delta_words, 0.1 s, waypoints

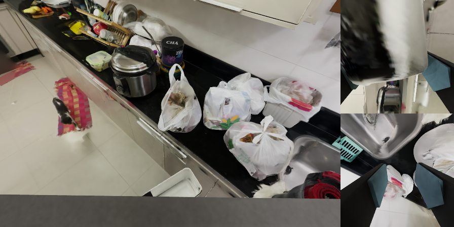R 640 408 330, -18 96 22, -97 -14 -18, 40. L -63 649 135, 85 0 53, 0 100 0, 73. Base. Camera 928, 1 77 64, 100 -1 0

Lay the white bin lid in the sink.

R left 73 up 7 away 25 tipaway 2 ccw 11 tipright 4 close 1 L right 0 tipaway 0 close 11 B500500500
